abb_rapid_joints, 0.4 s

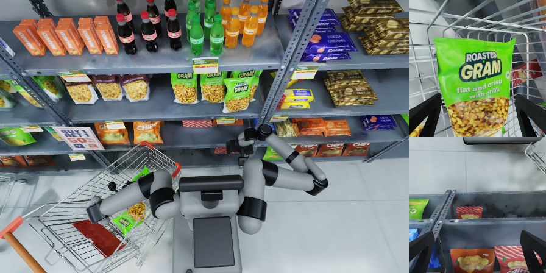R joints -4 74 -7 -142 -22 -50 -91, 304 -177 -16, -1 3 -100, 1 100 3, 89. L joints 20 81 -31 -84 120 1 -29, 233 449 -300, 68 -20 -71, 52 -55 65, 78. Camera -186 31 1043, 49 -3 -87, -5 -100 1
T_ROB_R: MoveAbsJ [-4.4,73.6,-6.6,-141.6,-22.5,-50.4,-91.1], vmax, fine, tool0;
T_ROB_R: g_MoveTo 89.1;
T_ROB_L: MoveAbsJ [20.4,80.6,-31.2,-84.3,119.9,0.9,-29.2], vmax, fine, tool0;
T_ROB_L: g_MoveTo 77.6;

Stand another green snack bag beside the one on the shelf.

T_ROB_L: MoveAbsJ [17.7,66.9,-26.7,-71.3,111.1,13.1,-28.7], vmax, fine, tool0;
T_ROB_L: g_MoveTo 78.2;
